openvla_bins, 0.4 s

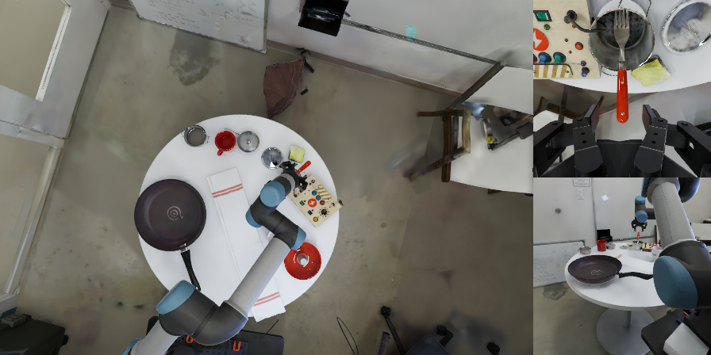R 132 -24 1347, 41 -28 87, -63 -77 4, 51. Camera 1508, 0 -5 -100

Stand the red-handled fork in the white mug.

128 128 128 128 128 128 154
